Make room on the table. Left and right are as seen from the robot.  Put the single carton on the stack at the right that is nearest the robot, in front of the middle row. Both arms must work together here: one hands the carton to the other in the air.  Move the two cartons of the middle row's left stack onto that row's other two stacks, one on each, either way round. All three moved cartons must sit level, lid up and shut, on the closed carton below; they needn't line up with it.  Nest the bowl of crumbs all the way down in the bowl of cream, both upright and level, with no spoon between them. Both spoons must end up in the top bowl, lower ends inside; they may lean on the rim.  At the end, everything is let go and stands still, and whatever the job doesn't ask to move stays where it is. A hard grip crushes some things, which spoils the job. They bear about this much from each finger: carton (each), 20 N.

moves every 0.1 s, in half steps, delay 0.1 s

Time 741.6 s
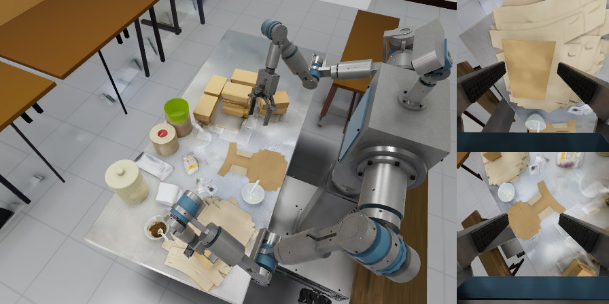C556 R530719431484592463444522580092e591696474 L479762306517599503424511564093e526713282

hold
L505508495
L508516494
L511516490
L513512489
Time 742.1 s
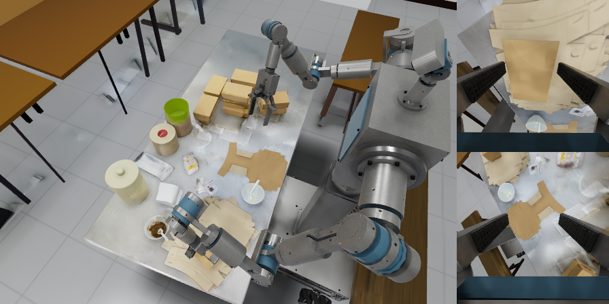C556 R530719431484592463444522580092e591696474 L481764306517599503424511564093e528714281

L508514492
L503516497
L500516500505502503500
L499516502508502508500
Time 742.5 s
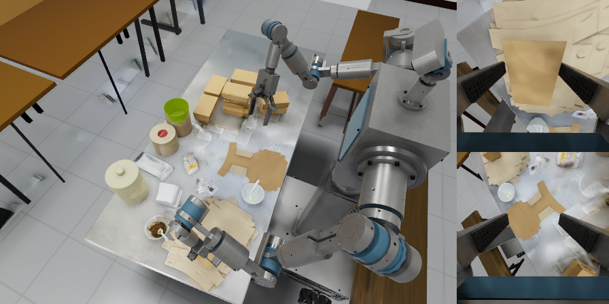C556 R530719431484592463444522580092e591696474 L482767304516599504424509565093e531716279

L500516500508500510500
L500516500508500510500
L500510500505500505495
L500504500502500501495
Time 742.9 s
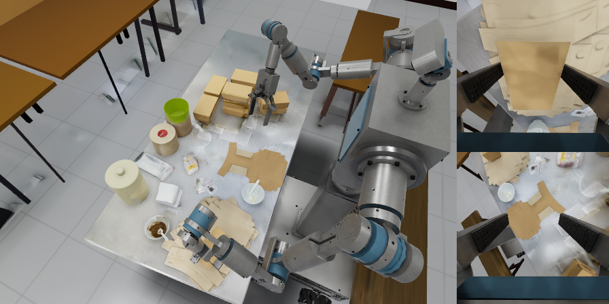C556 R530719431484592463444522580092e591696474 L482771305510599510424501565093e536720276

L500500500500500500493
L500500500500500500495
hold
hold
